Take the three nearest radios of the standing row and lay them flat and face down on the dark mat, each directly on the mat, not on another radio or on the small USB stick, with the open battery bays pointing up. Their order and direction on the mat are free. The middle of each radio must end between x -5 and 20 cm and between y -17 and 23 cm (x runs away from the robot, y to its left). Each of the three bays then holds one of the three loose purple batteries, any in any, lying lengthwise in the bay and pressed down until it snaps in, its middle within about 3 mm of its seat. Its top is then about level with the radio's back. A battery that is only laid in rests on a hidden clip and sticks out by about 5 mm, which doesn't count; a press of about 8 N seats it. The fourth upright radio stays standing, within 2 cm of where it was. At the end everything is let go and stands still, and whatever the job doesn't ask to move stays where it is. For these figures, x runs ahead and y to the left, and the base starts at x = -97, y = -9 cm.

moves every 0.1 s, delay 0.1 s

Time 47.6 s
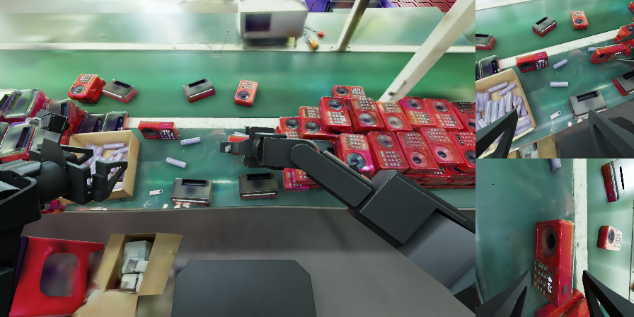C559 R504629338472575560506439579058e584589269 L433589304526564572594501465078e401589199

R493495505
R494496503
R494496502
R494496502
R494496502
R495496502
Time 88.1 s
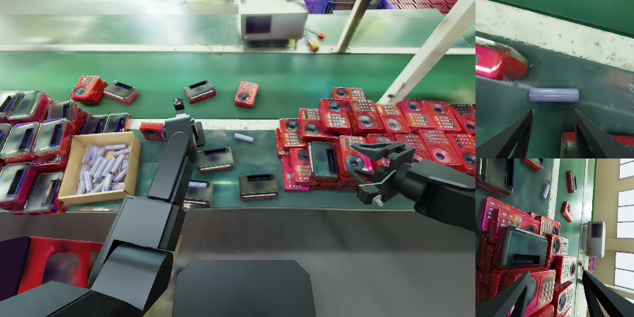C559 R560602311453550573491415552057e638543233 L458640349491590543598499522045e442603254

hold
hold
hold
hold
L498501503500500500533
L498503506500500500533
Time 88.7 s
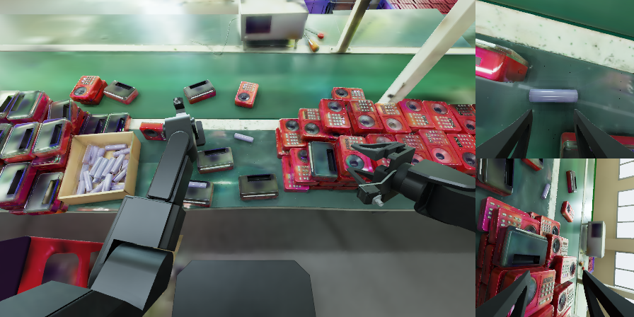C559 R560602311453550573491415552058e638543233 L458639350491590543598499522059e442603255

L497505509500500500519
L496510508
L497515503
L498515500497500499500
L499515497497500499500e495498503
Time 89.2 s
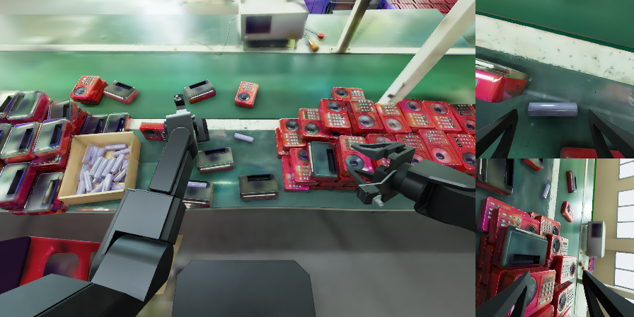C559 R560602311453550573491415552058e638543233 L458641353490589545598500521077e442602258

L498512498
L496511499
L499512498
L500511498
L501508498
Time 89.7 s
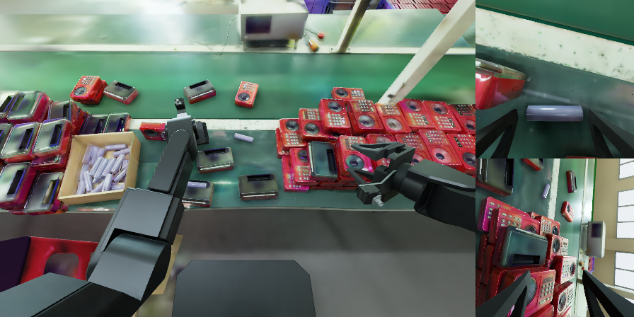C559 R560602311453550573491415552058e638543233 L457645354490589545598501522077e441601258

L501506498
L501504498
L501504498
L501504498
L501504498
L501503499
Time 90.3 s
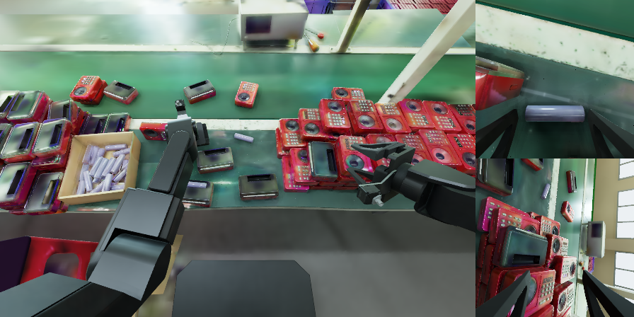C559 R560602311453550573491415552058e638543233 L457646353490589544598500522077e441601258

L501502499
hold
hold
hold
L500500500500500499460
L500499500500500499460
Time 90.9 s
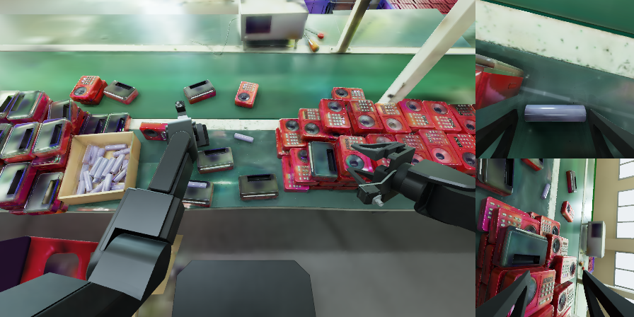C559 R560602311453550573491415552058e638543233 L457647353491590543598500522065e441601258

L499499500500500500460
L500499500500500500460
L500499500500500500460
L502495498
L504490496
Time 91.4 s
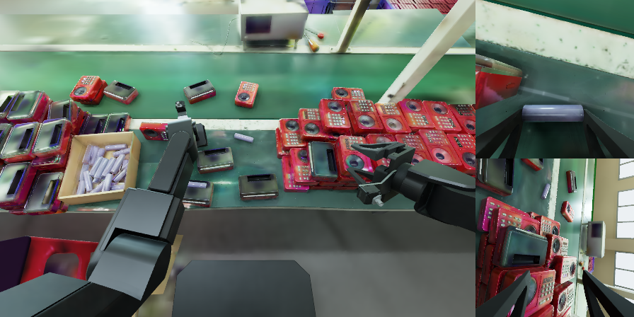C559 R560602311453550573491415552058e638543233 L457647353491590543598500522065e441601258

L511479490500500502490
L515468488501501503490
L530469481502504502490
L534471477502504503490
L536481477501504502490e508504489
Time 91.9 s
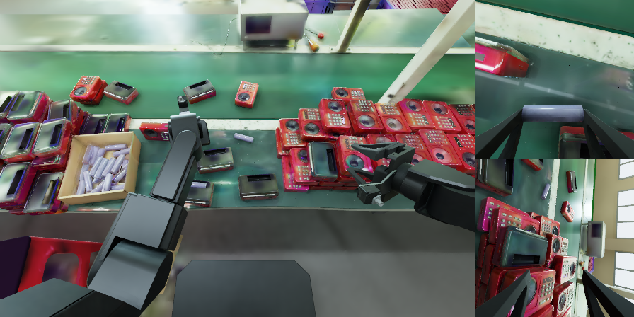C559 R560602311453550573491415552058e638543233 L462636345485590540598507521065e442602255

L530488482502503503490e506502493
L521492486501503504490
L518496486500503502490
L518496489
L514496492
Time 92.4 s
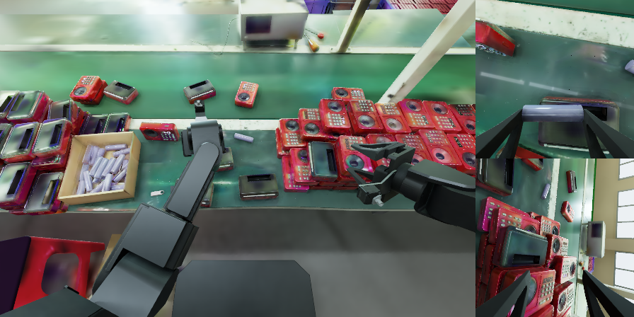C559 R560602311453550573491415552058e638543233 L471633339481589541598512518065e445604252

L512498495501501500490
L511499496
L514502495500502500490e502499502
L513503495499502501490e501499502
L508503496
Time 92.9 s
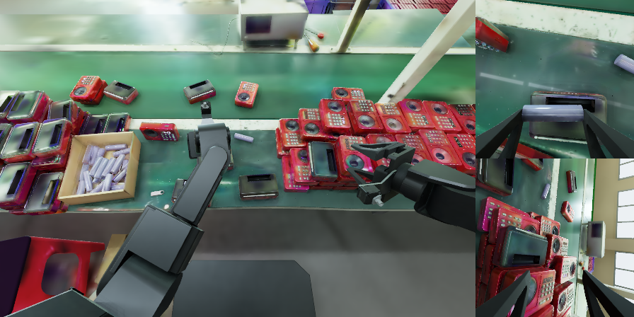C559 R560602311453550573491415552058e638543233 L475633337481589542598513517065e446604252

L505505498
L504505500
L505503499
L505500499
L506499500
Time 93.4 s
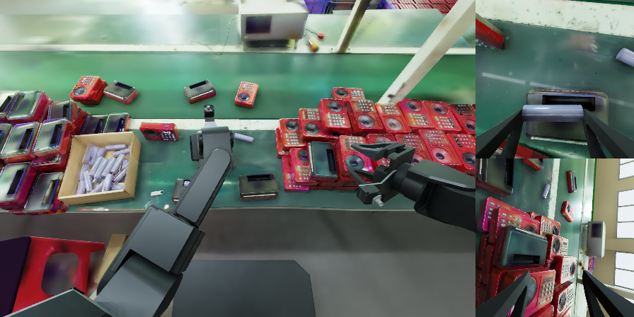C559 R560602311453550573491415552058e638543233 L475635337480589541598514517065e446604252

L506498500
L506498500
L505498500
L502498500
hold
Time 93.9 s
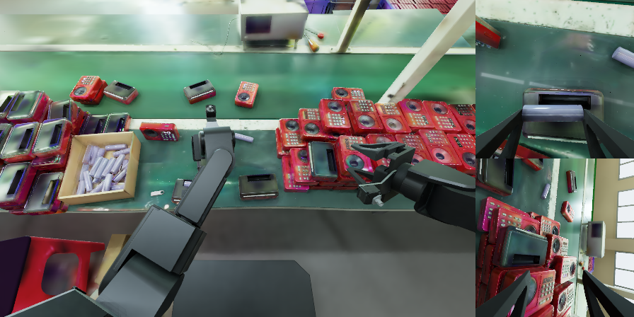C559 R560602311453550573491415552058e638543233 L476635337481589541598514516065e447604253

hold
L501503503
L501507506
L502510504
L500510502
L500507502e496497506
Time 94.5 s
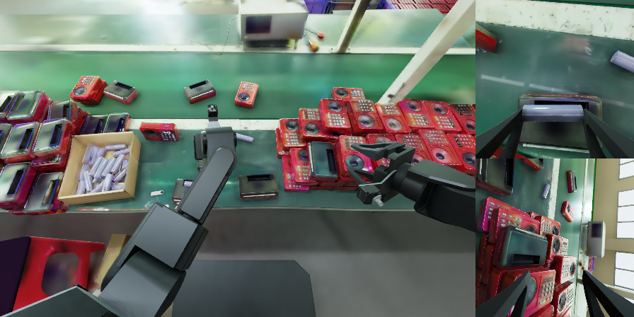C559 R560602311453550573491415552058e638543233 L477637339481588542598514516065e448603254

L500504502e495497507
L501501503
L499504500
L500505499499500499490
L501504500500500498490
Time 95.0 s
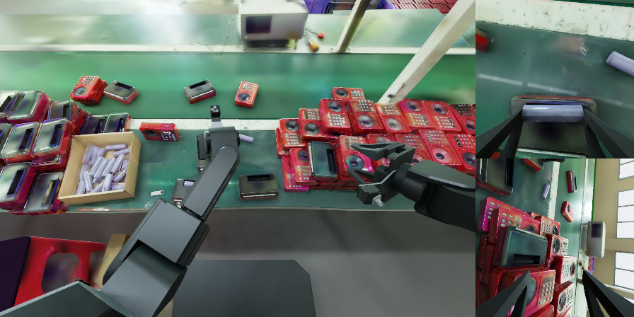C559 R560602311453550573491415552058e638543233 L479639340482589542598512516065e448603256

L499504499501500495490
L499506498500500492490e488500497
L495504498500499496490e489499499
L490500499
L493502497
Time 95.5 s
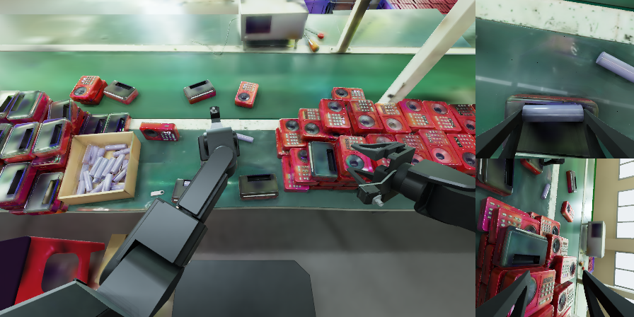C559 R560602311453550573491415552058e638543233 L481640340490590543599504516065e447603256

L494501498
L494501498
L494501498
L494500499
L494500499
L495500499
L498500499
hold
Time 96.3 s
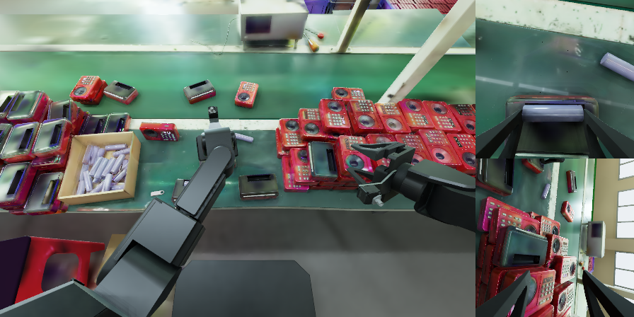C559 R560602311453550573491415552058e638543233 L480640340489589543599505516065e446603256

hold
L500499499500500500515
L500498499500500500515
L501495499493500497513
L501492502486500494500
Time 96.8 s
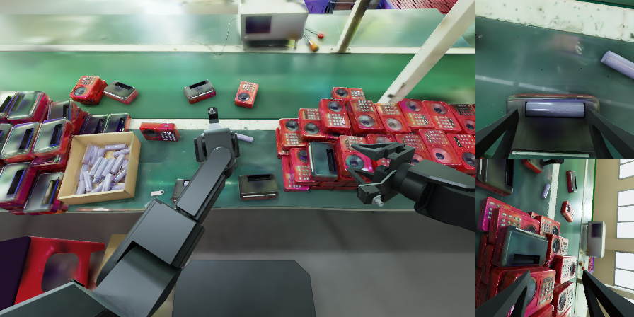C559 R560602311453550573491415552058e638543233 L480640338490592538599505516078e445602257

L500489507485499493500e493487529
L498488511486498494500e492485532
L496494509492500498500
L500499505
L502502501
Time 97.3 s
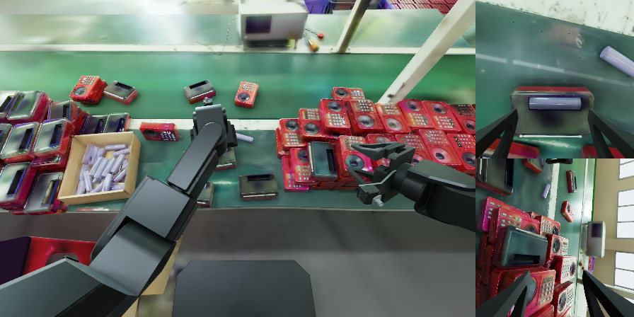C559 R560602311453550573491415552058e638543233 L479636340497598521599499517078e443598265

L502502500
L502501500
L502501501
L502500501
L502500500
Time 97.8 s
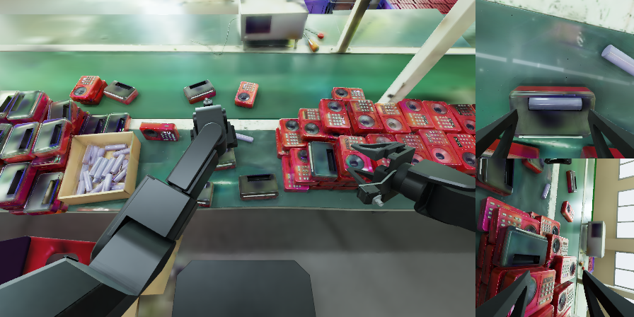C559 R560602311453550573491415552058e638543233 L479637340497598519599499517078e443598265

L502499500
L502499500
L502499500
L502499500
hold
L501499500500500500460
L501499500500500500460
L500499501500500500466
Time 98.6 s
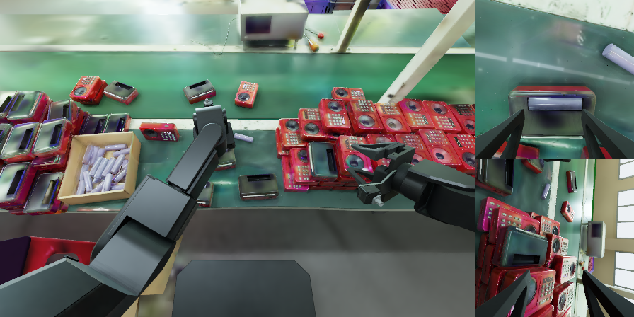C559 R560602311453550573491415552058e638543233 L480637340497598519599500517042e443598265

L500499501500500500487
hold
L500498501
L500498501
L500498501
L501503501
L502507501
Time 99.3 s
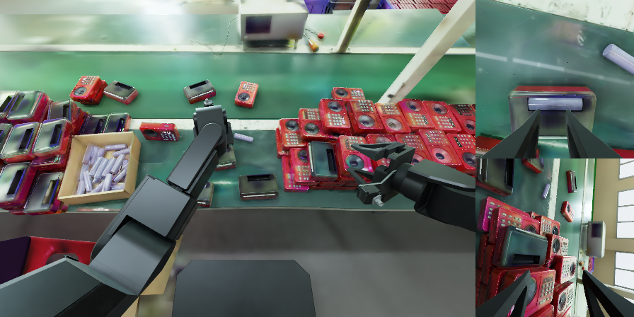C559 R560602311453550573491415552058e638543233 L480638340497598520599500516028e443598265

L502506500
L503505499
L504505500e497497504
L504505499e495496505
L500506498
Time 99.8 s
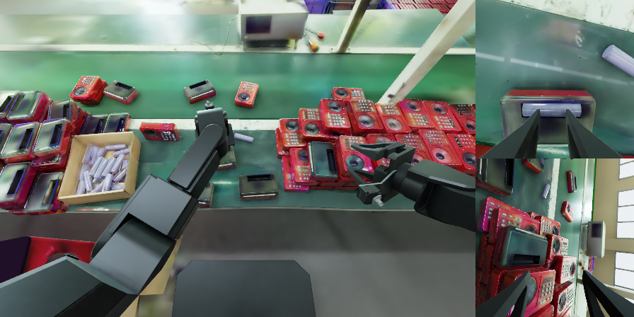C559 R560602311453550573491415552058e638543233 L482640341499598520599498516028e443598266

L494509496
L494510496
L494507497
L495505496
L496503497
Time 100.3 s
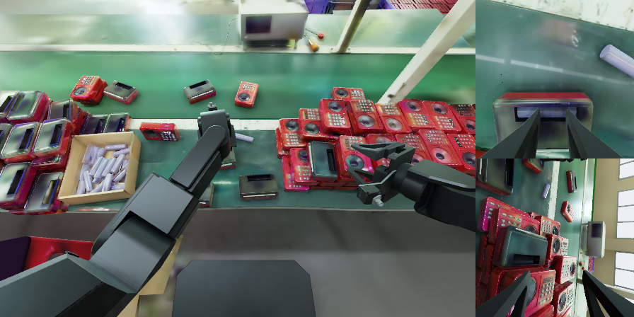C559 R560602311453550573491415552058e638543233 L482641341498598520599499515028e443597267

L496503497
L496503497
L496503497
L496503497
L496503497
L496503497
L496503497
L496503497
L497502498
L497502498
L498502498
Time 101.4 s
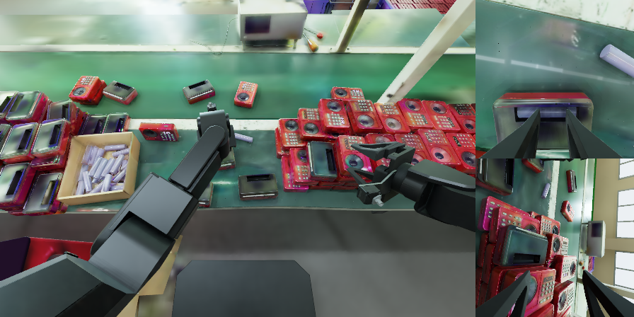C559 R560602311453550573491415552058e638543233 L481641341498598520599499516028e442598266

L498502498
L498502498
L498502498
L498502498
L498502498
L498502498
L498503498
L498497498502499501518
L498491498504499501518
L499484500511500502510
L500478503517501503500
L510481504513504501500
